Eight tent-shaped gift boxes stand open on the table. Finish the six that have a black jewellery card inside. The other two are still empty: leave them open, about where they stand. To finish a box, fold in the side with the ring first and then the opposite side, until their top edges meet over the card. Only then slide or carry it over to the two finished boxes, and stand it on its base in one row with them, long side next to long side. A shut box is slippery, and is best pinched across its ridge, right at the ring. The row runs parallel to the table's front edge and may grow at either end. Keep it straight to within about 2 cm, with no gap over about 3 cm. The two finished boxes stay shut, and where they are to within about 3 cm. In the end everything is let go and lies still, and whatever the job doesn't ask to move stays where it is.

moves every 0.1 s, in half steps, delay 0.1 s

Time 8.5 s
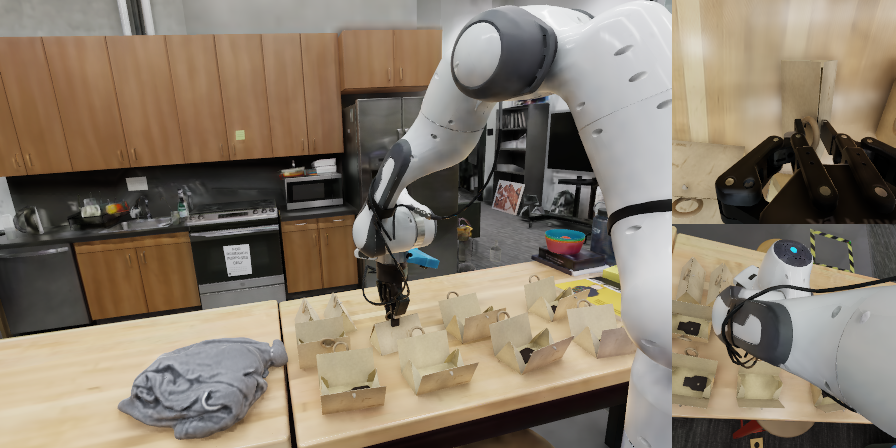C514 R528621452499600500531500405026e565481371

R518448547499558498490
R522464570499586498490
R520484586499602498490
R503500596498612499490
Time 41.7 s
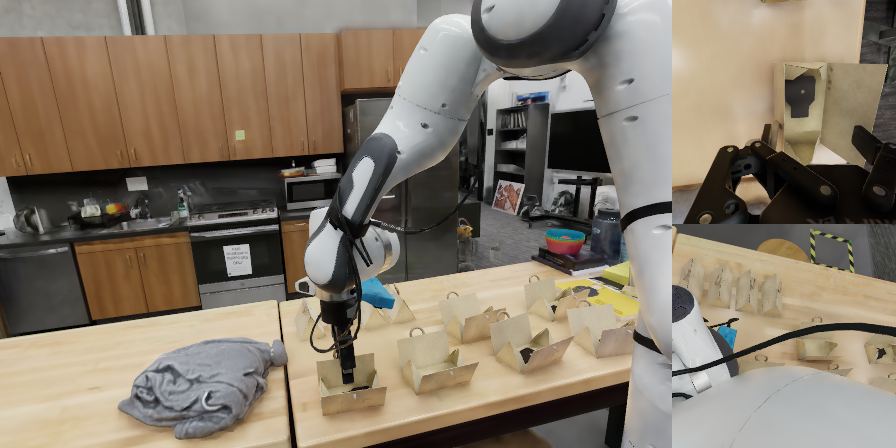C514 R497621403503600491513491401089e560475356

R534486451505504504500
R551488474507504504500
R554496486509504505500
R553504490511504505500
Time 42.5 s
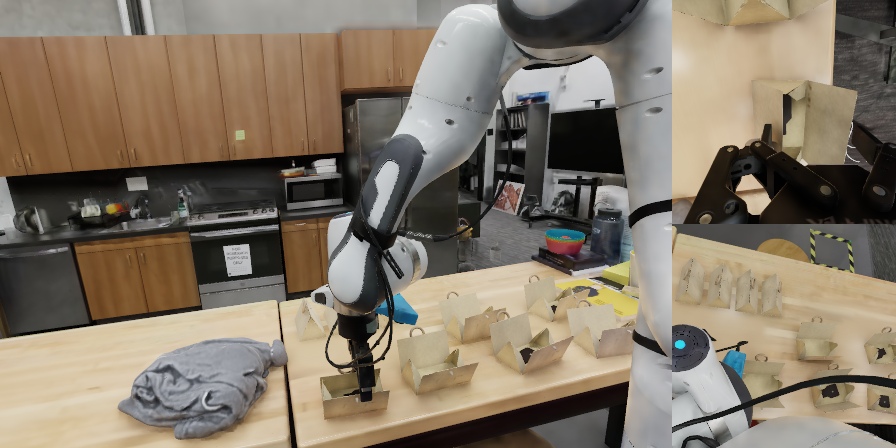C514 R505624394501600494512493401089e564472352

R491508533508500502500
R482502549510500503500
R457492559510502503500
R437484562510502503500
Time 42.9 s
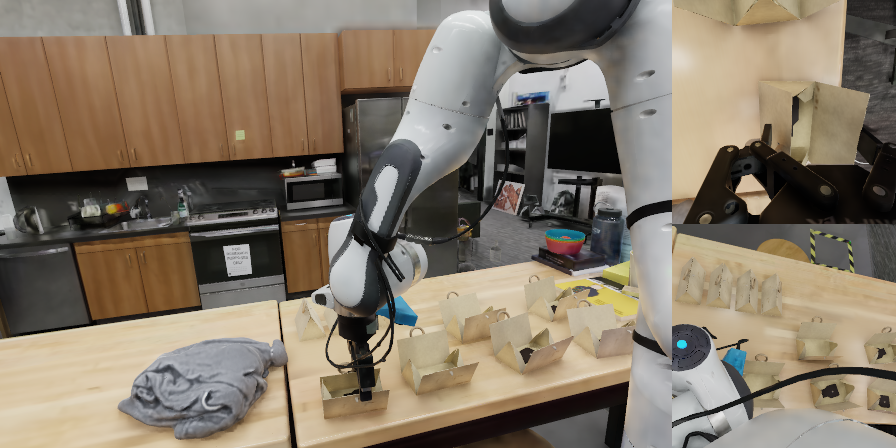C514 R504625398500600496512496401089e562473354

R448488546508502500500
R466494526
R485502510
R497504503
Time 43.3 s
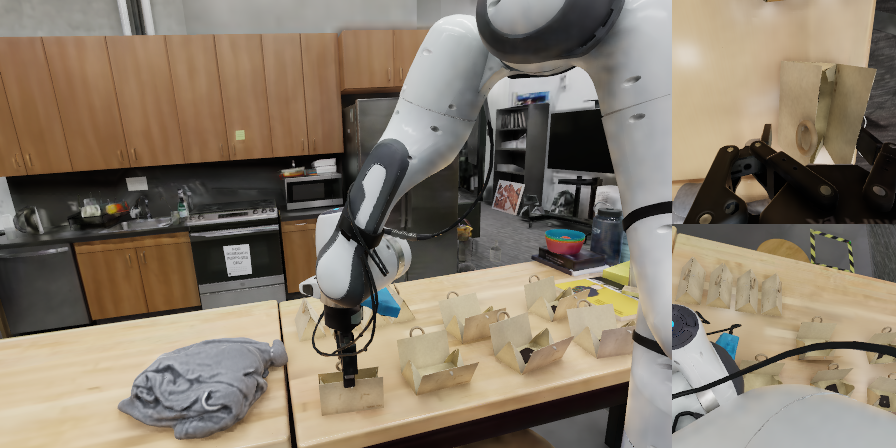C514 R497623404499600499512499401089e560475355

hold
hold
hold
hold
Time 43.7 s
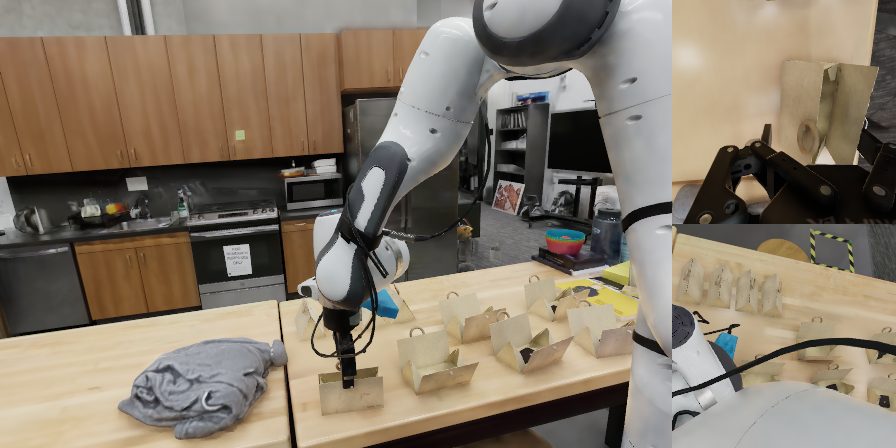C514 R496623404500600499512499401089e560475356

hold
hold
hold
R498490499500504500460
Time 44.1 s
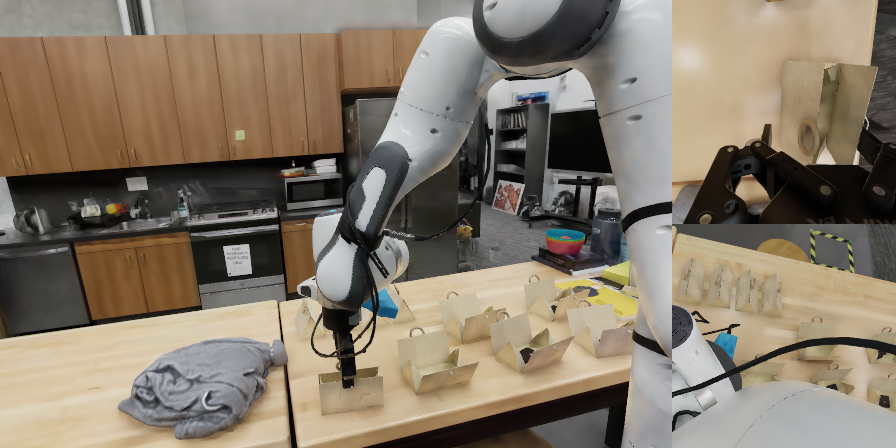C514 R497623405500600500511500401089e560475356

R498482499500508500460
R498482499500506500460
R501484498499504502460
R503486497499502502460
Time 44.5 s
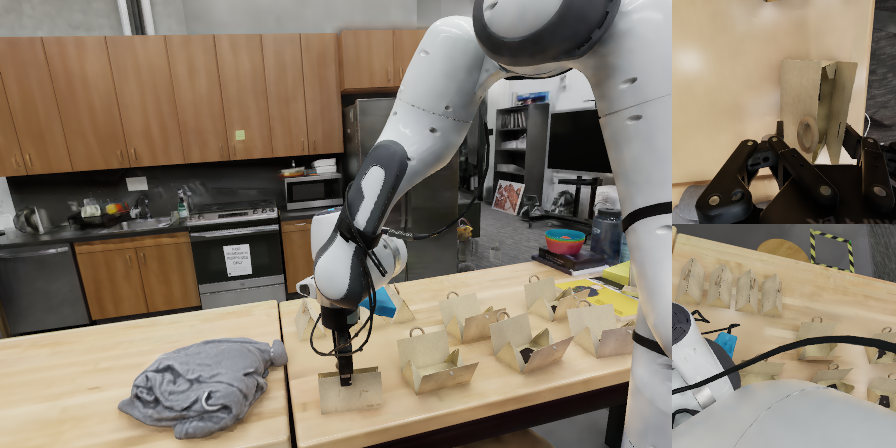C514 R496623405500600500509500400059e560475356

R505488495499500502460
R505488495499500502460
R505488495499500502468
R505488495500500500474
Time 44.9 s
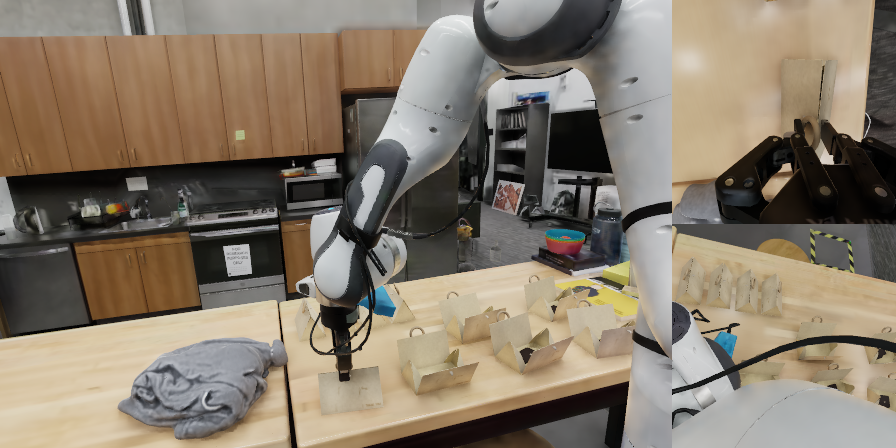C514 R496622405500600500509500400027e560475356

R505492495500500500474
R505494495500500500475
R504498495
R503500497
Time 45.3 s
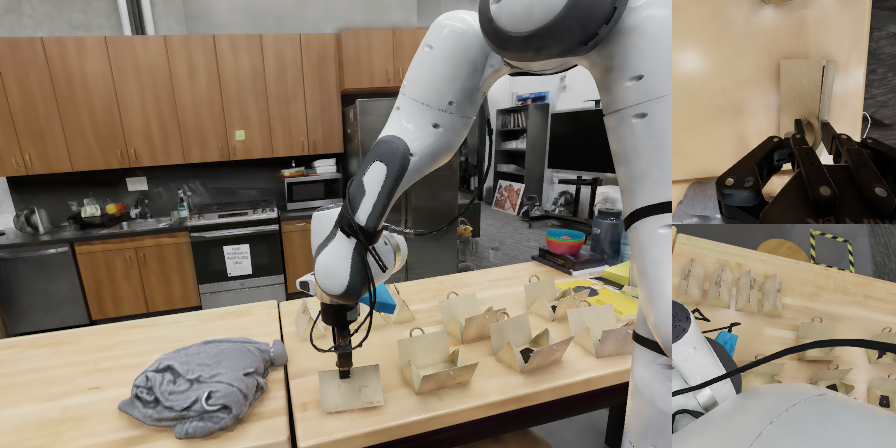C514 R496621405500600500509500400026e561475355

hold
hold
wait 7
R499464504
R498428506499502502490
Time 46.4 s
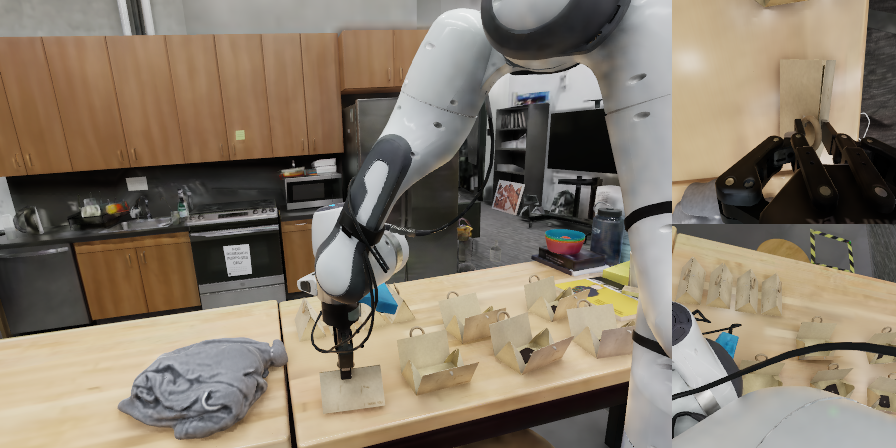C514 R497620404500600500509500400026e562474354

R509384529500512500490
R519352551500520500490
R541352594500538500490
R556366627500552500490
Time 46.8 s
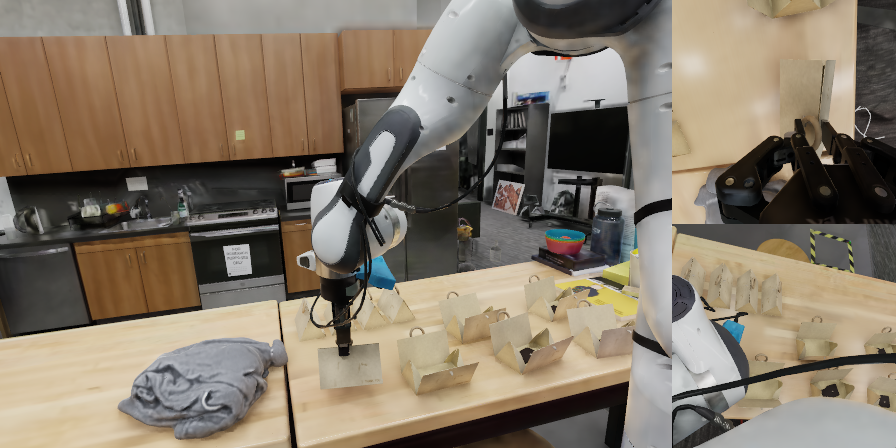C514 R497606409500600500502500400026e568470350

R574416653498562499490
R583458668499568498490
R586494671497570497490
R584512670497570497490
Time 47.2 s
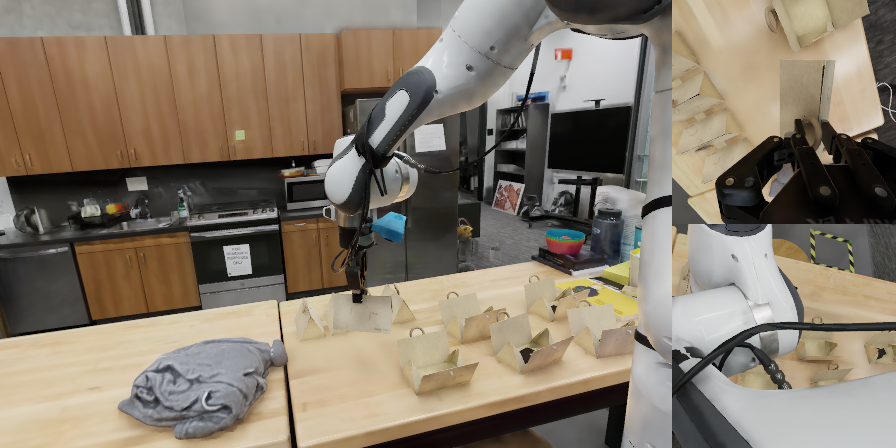C514 R509590430498600501472500404026e575468349

R584520670497572497490
R588522671497572497490
R592520670497572497490
R599518668497572497490
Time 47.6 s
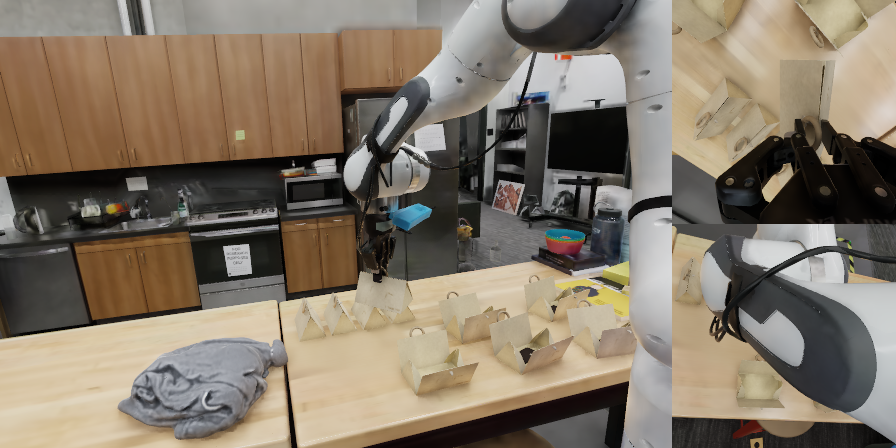C514 R523590453498600501440500420026e573472358

R606516666495572496490
R611518663495572496490
R610518652495568496490
R606522643497564495490
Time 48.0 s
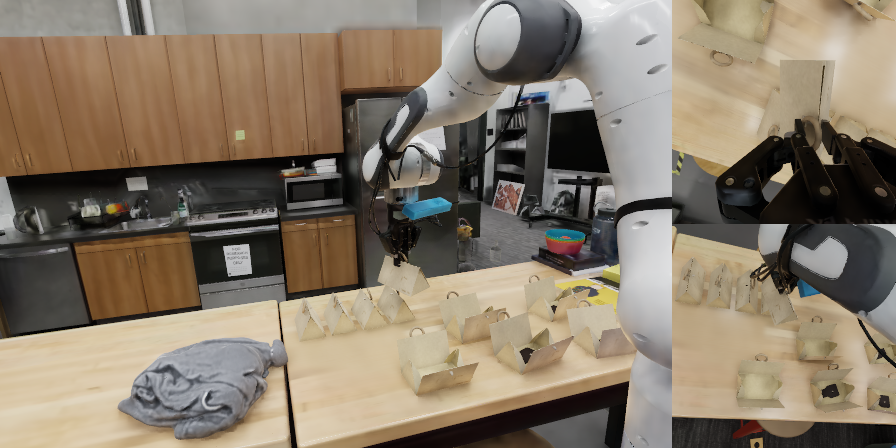C514 R540590475498600501415499447026e572477369

R591542622497556495490
R581560605497548497490
R562600583495534496490
R552632568495522496490
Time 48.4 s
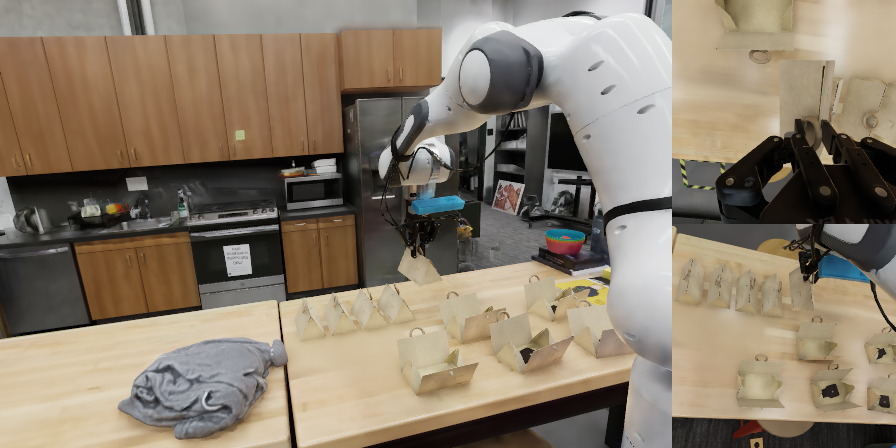C514 R554592491498600502404499472026e571485379

R534644551497512497490
R520646541499506498490
R506616531
R498586524
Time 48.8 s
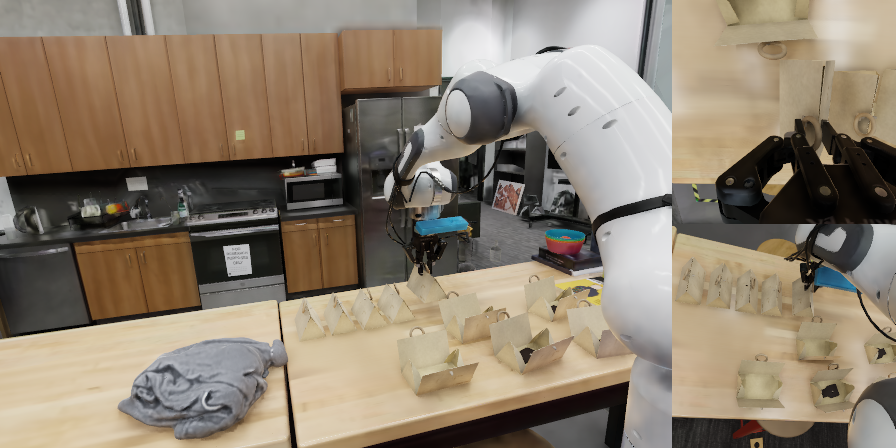C514 R560610495500600500402500478026e569494387

R494558521
R495542519
R496534515
R496534514
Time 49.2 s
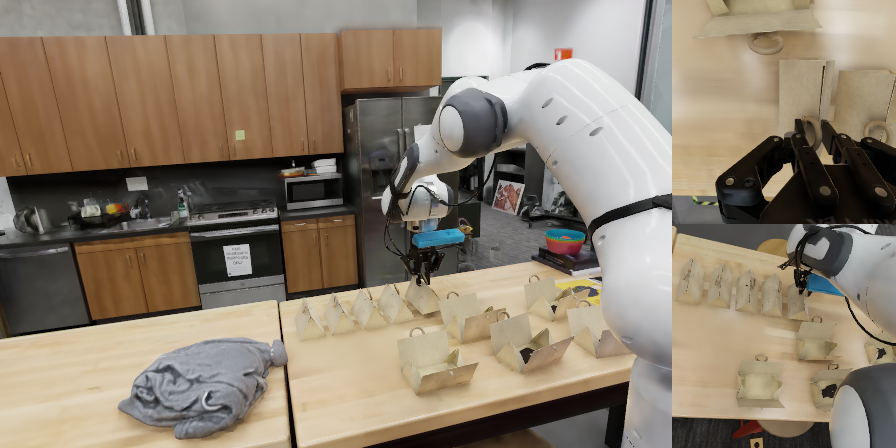C514 R558617496500600499402500478026e567498390

R498534514
R503534513
R505530514
R506528514
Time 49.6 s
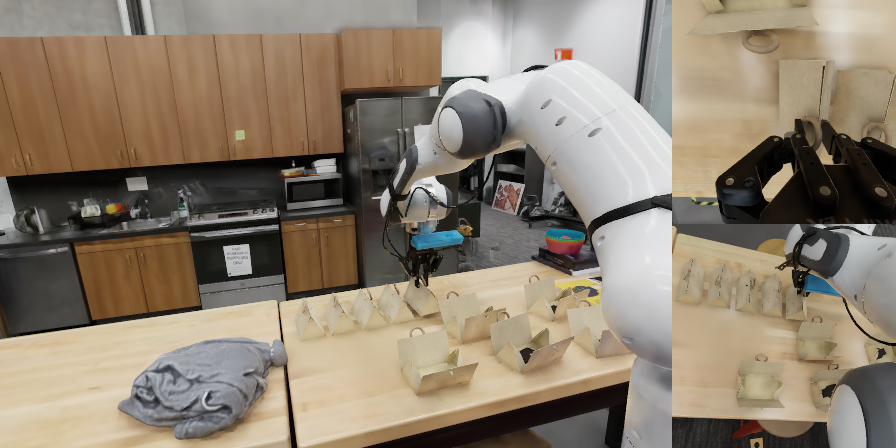C514 R557618496500600500403500478026e567499391

R505526514
R505526514
R505524512
R506518510
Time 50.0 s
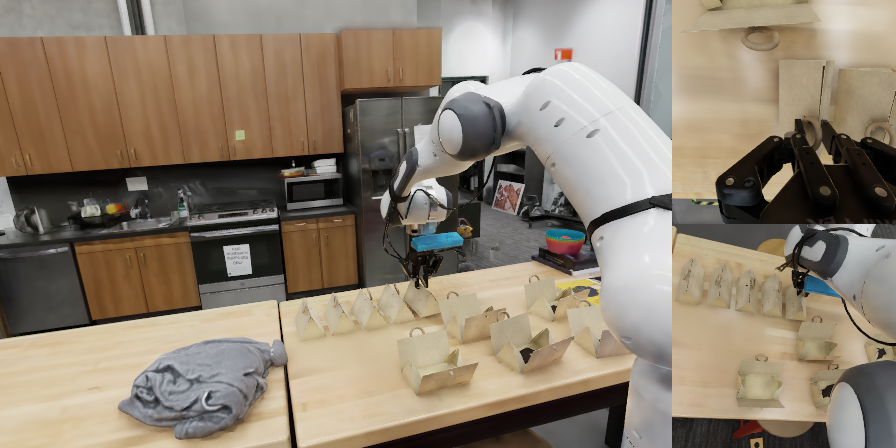C514 R557619497500600500402500478026e567500392

R502508507
hold
hold
hold
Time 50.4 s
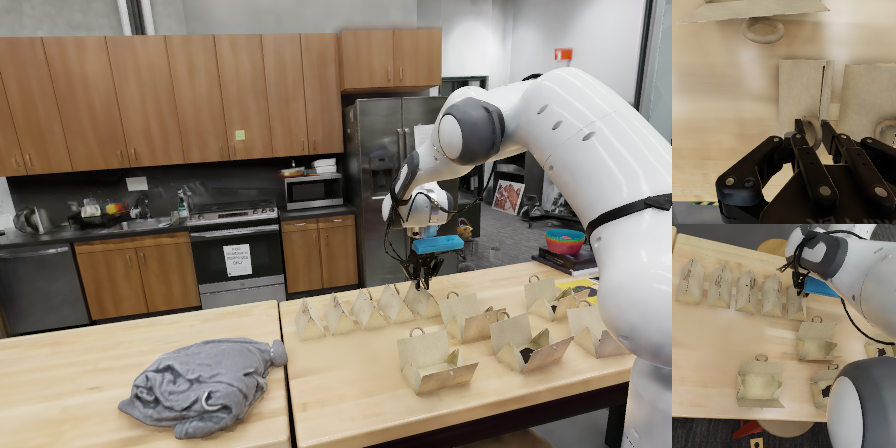C514 R558621498499600500402499478026e568501393

R501498496
R501498496
R501498496
R501498496
R501498496
R501498496
R501498496
R501496496501500498540
R501492496501500498540
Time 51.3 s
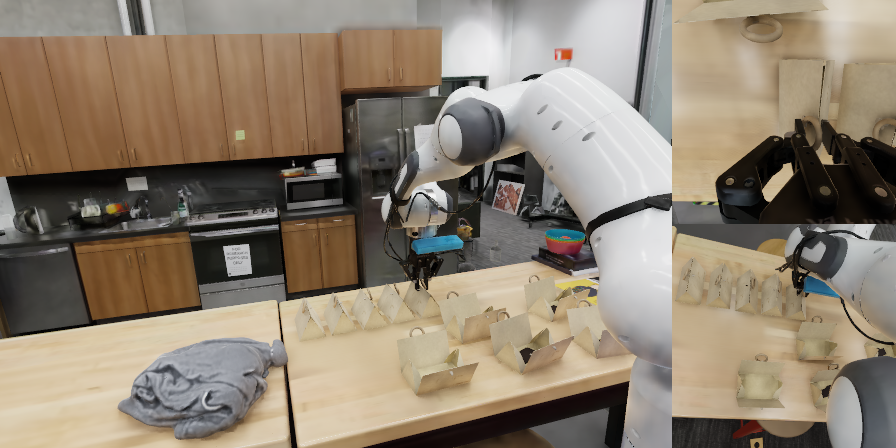C514 R558621498499600500402499479026e568501393

R501462496501500498540
R501430496500500500540
R523412461499522498540
R546404421499544498534
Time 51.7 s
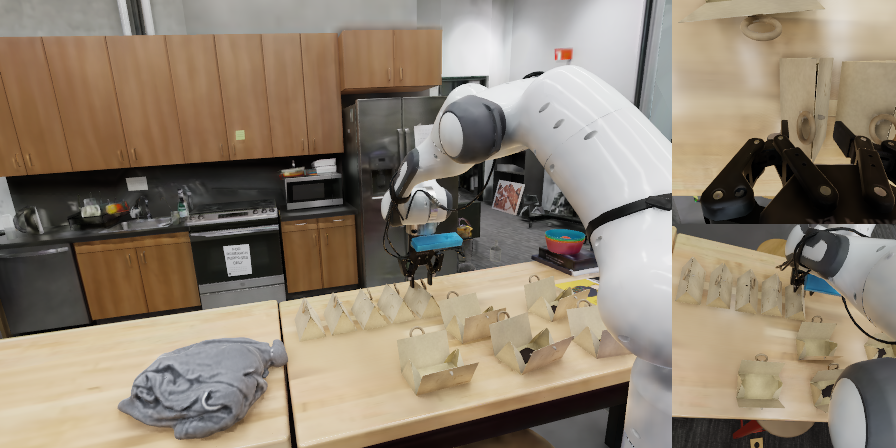C514 R557618499500600501402500480060e568499391

R574432373497570495524
R589460336497584497514
R594484314497594497500
R594494308499598498500
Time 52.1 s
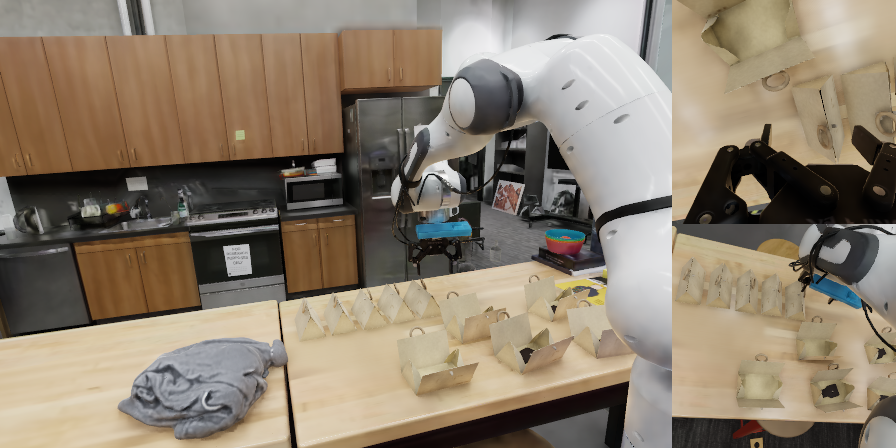C514 R567609487503600500401503514089e570488382

R593498306501600498500
R588496308501600498500
R585492310500600500500
R580492313501598502500
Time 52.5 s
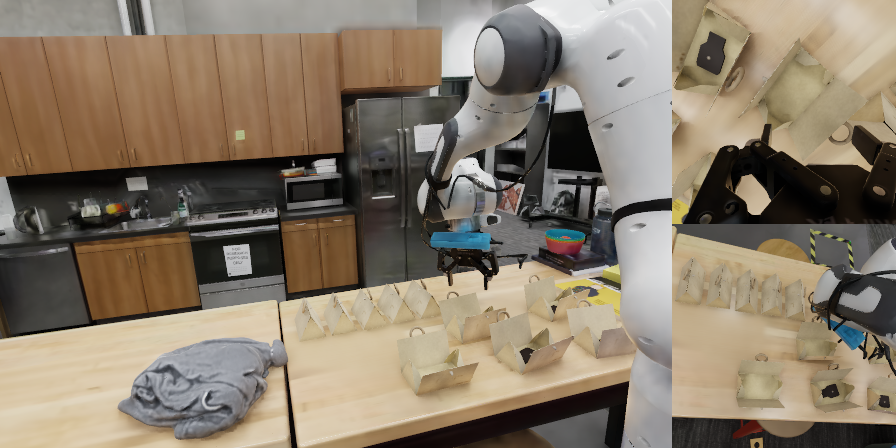C514 R583610463507600496421508561089e576477369

R565490337503586505500
R549490358502574507500
R520488406504546509500
R500488446504526507500
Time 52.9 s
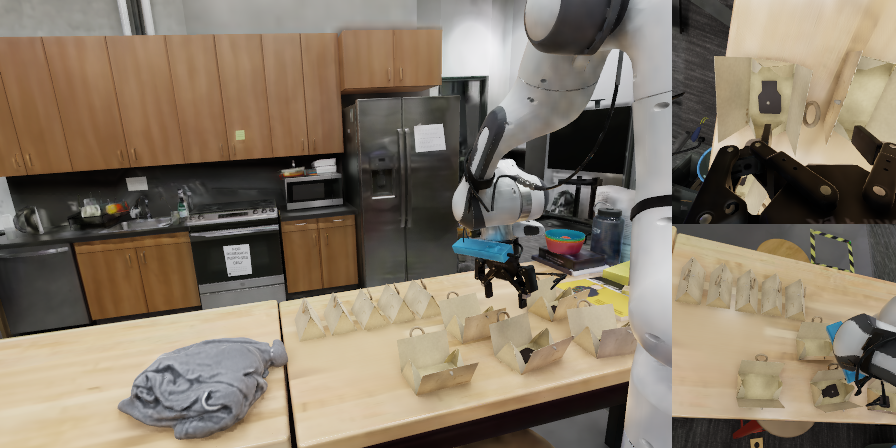C514 R596610441507599492455510589089e585469357

R488490474504510507500
R489492489505504505500
R491494494
R493496494
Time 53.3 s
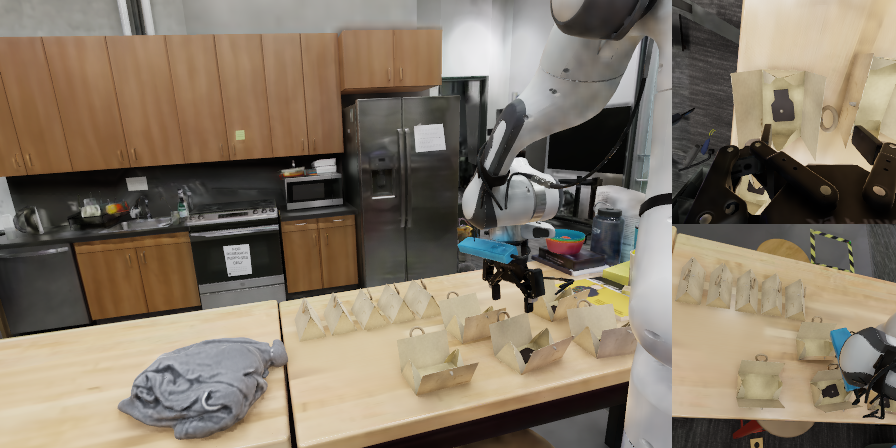C514 R596609436504600492462509592089e590467353

R493496494
R497496495
R499496498
hold
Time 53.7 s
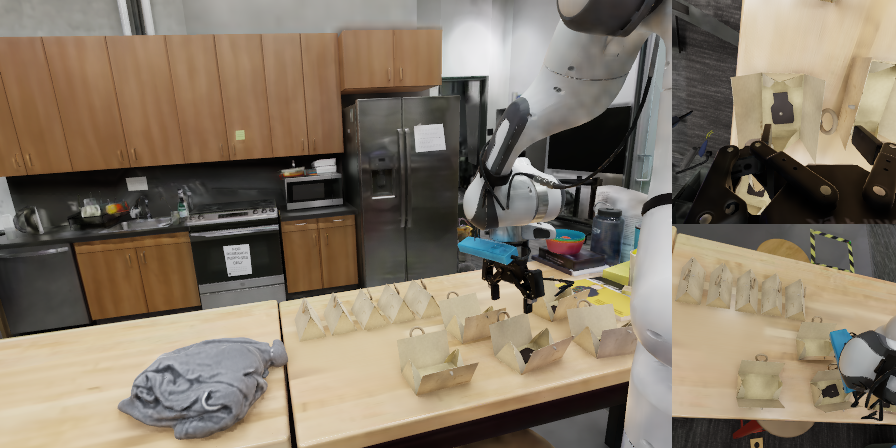C514 R595609436503600494462507592089e591467351

hold
hold
hold
hold
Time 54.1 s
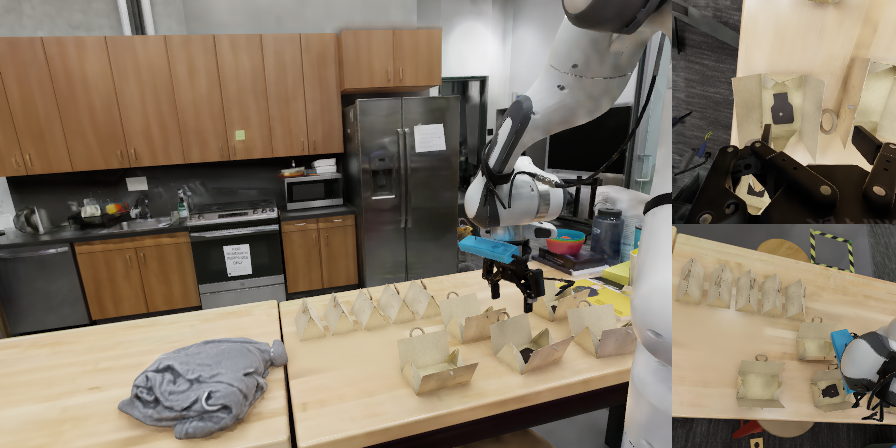C514 R595608435502600494462507592089e592467351

R531500502489500495500
R560500502480500490500
R576508502474500489500
R583516508473498486500
R562544509478498490500
R539568509485498494500
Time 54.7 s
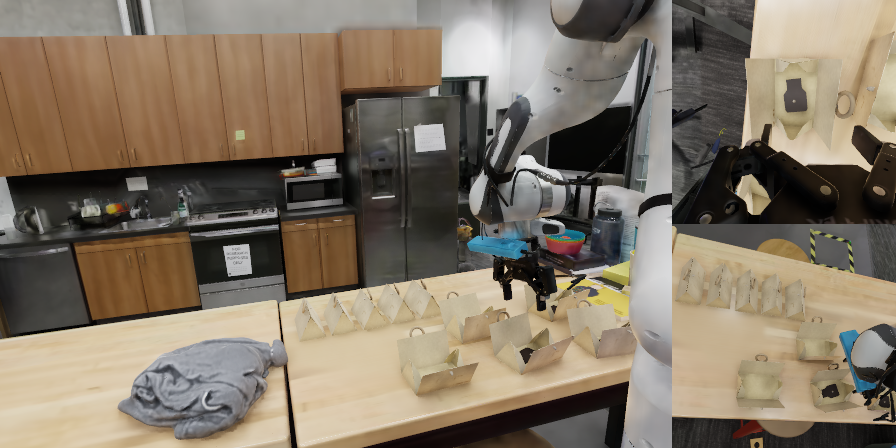C514 R604609435506599486464516592089e590468354

R519578505488496497500
R511580507492496498500
R513558497494496498500
R518536486
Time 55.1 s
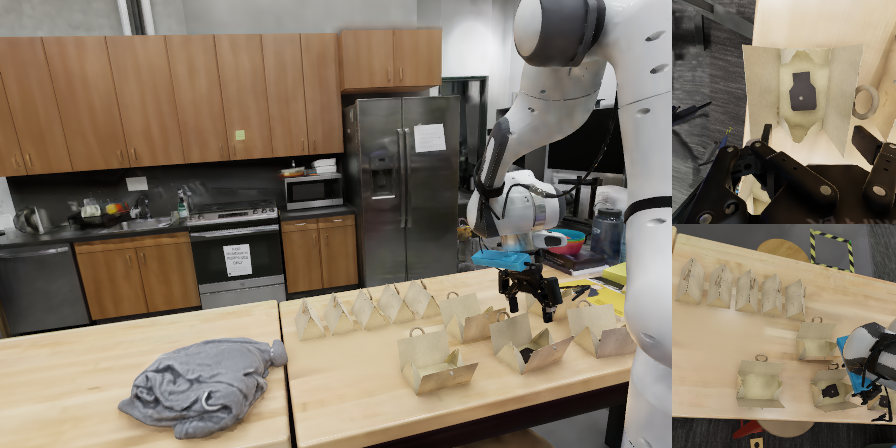C514 R607617434508598481464521591089e584471362

R521518477
R519508468
R522504458
R521502454
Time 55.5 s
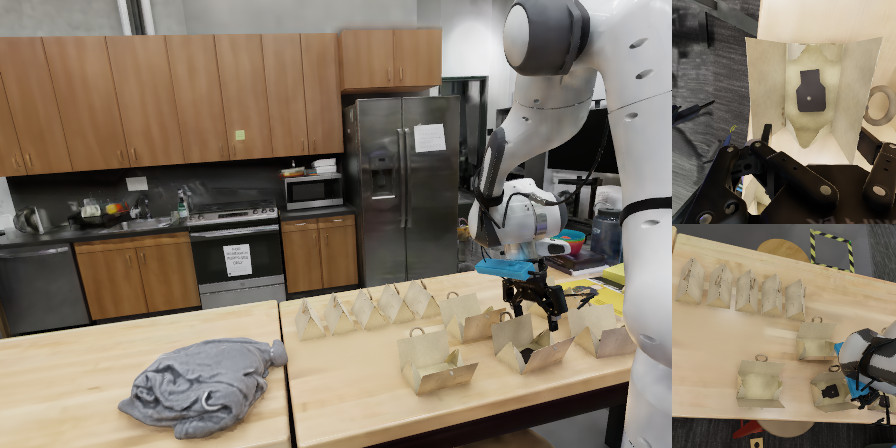C514 R609621431510597480465523591089e582473364

R507496483509496506500
R489492516516498511500
R473488524520496512500
R462488519521496514500
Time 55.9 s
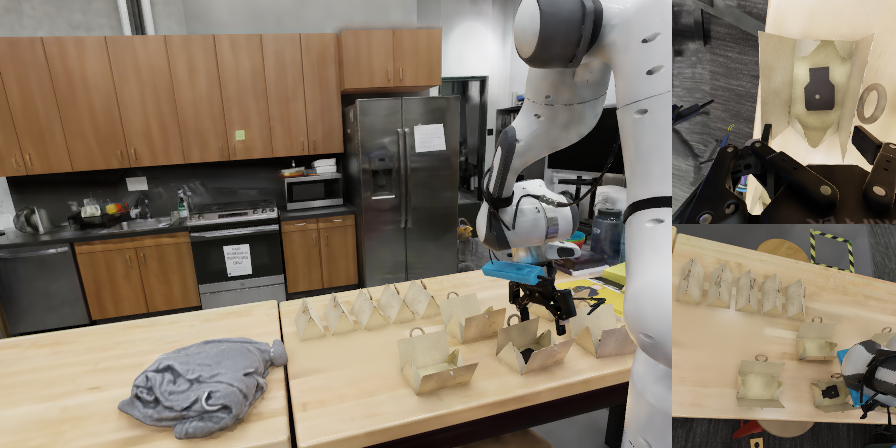C514 R611621429509598484464518591089e584471362

R451492497517498513500
R444496478513498512500
R458498466508500510500
R475498462504500507500
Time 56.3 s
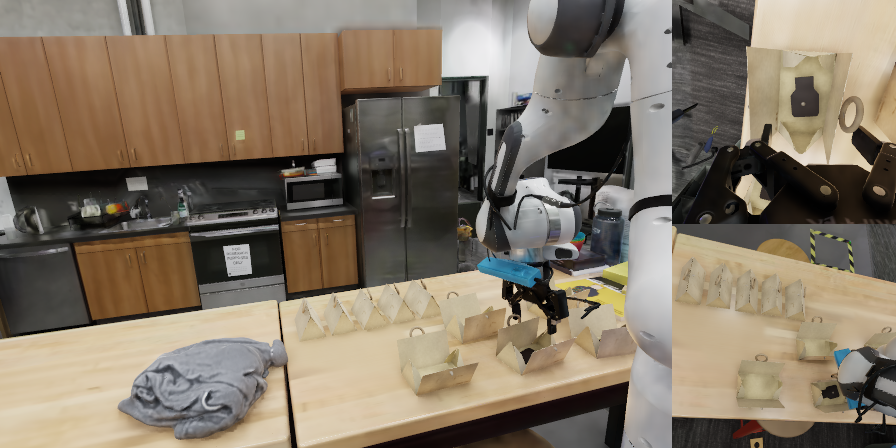C514 R606620430506600492462509592089e587469358

R495496457
R508494455
R515494454
R516494457
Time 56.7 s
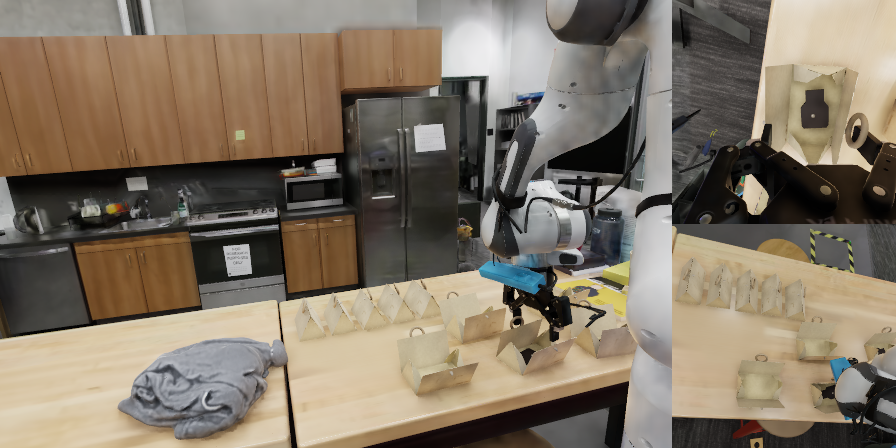C514 R605620424505600493461509592089e590468354

R510502470
R507510483
R503522497503502503500
R502532507
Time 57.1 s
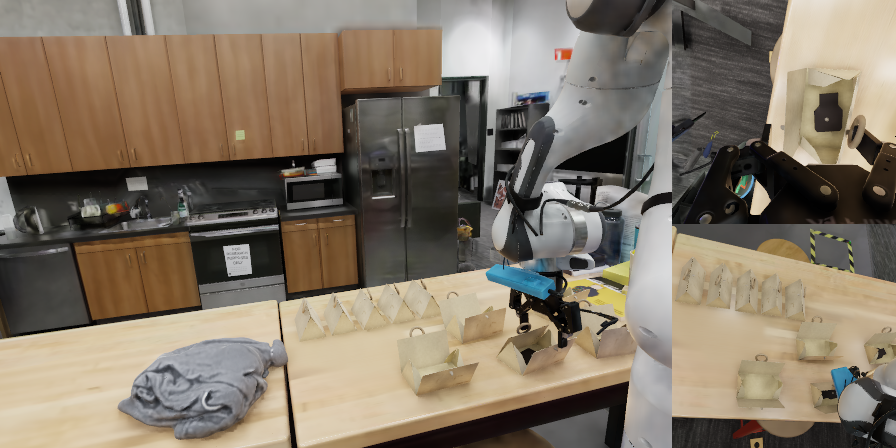C514 R605621419504600494462507592089e593467351

R502534515503500503500
R505532518504498501500
R503524528
R500514539504496499500
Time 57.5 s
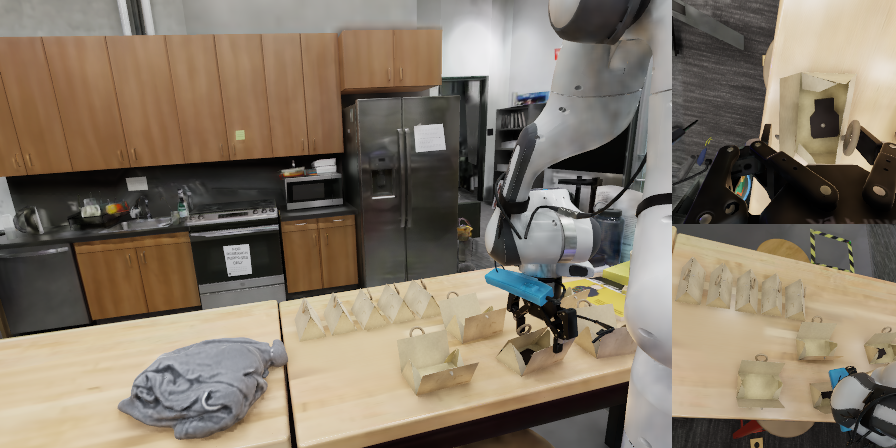C514 R603624420501600497463503593089e590468354

R493500548504498499500
R486490550506498502500
R492492537
R497498526
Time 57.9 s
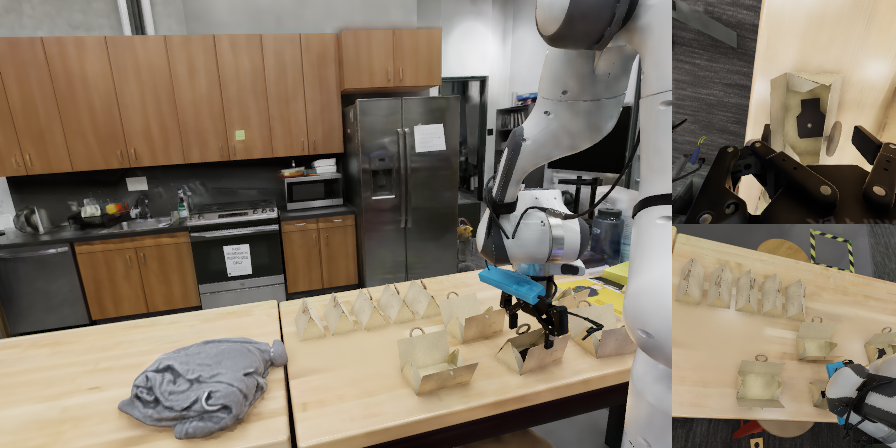C514 R601623425501600500462500593089e588469356

R500502515
R504504509
R504504507
R504504507
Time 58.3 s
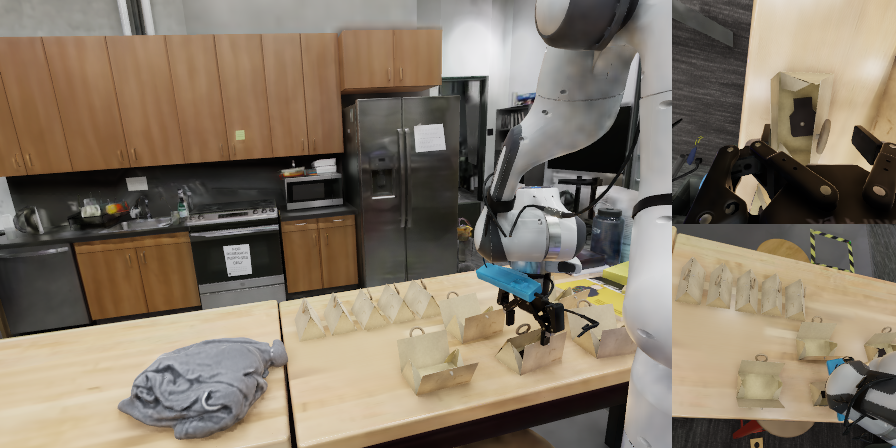C514 R600622427500600501462499593089e587469357

R504506507
R505506504
R506506502
R502504499
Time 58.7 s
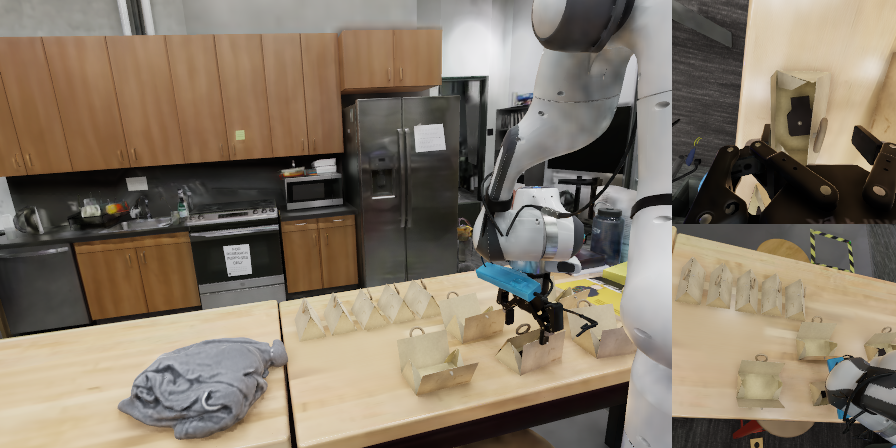C514 R601623428500600501462499593089e587469357

hold
hold
hold
hold
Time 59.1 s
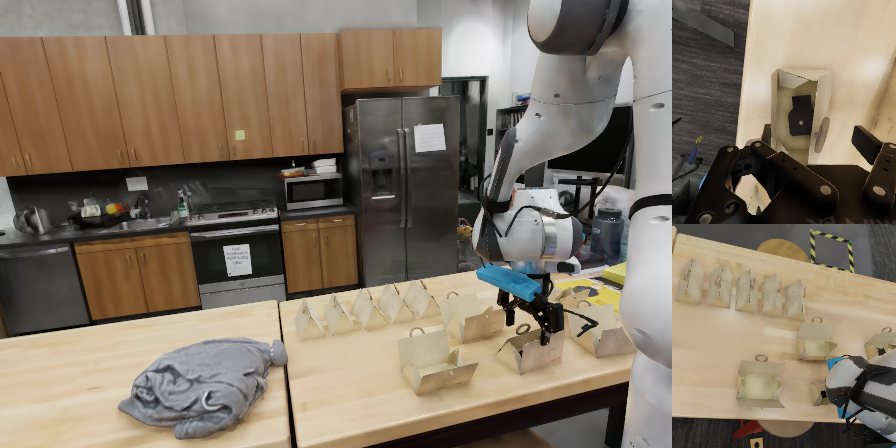C514 R601623428500600500462500592089e586470358

hold
R498488499500504500460
R496480501500506500460
R496480501500506500460
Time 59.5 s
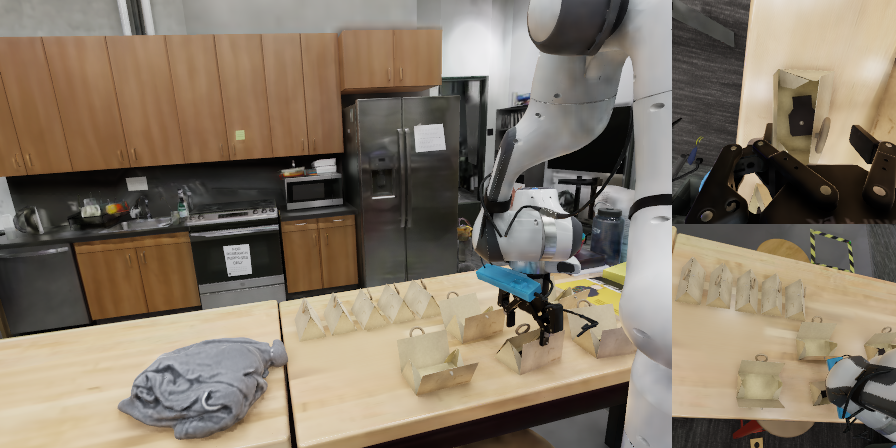C514 R601623428500600500462501593080e586470358

R494482500502506501460
R492486498502504501460
R493490496502504501460
R493492494500504500460
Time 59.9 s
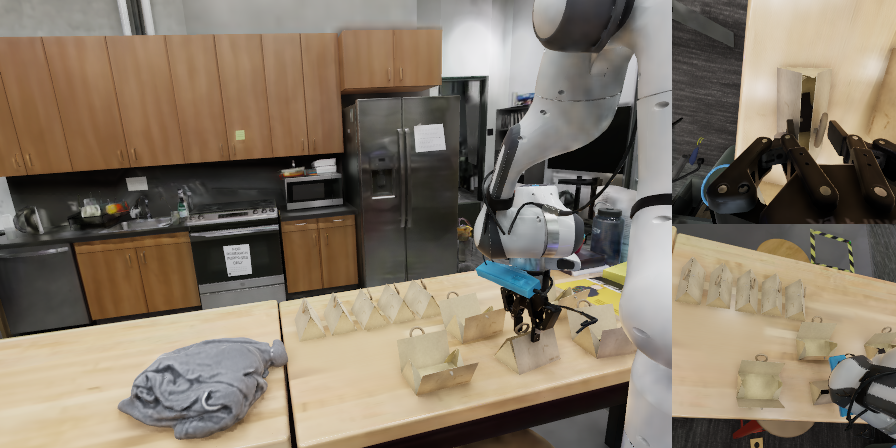C514 R601622429500600500463500593038e587469357

R493492494500504500467
R491492494500502500475
R493494494502502501475
R495496495502500501475
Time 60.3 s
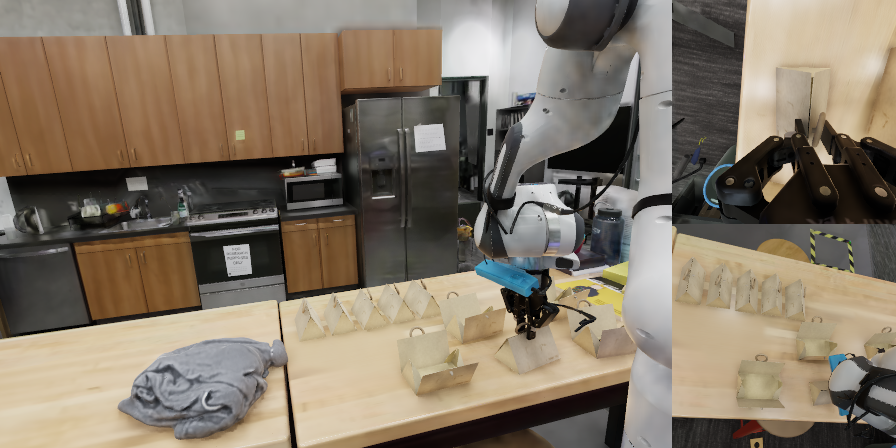C514 R601621429501600500464501593025e588469356

R497498495
hold
hold
R503502505
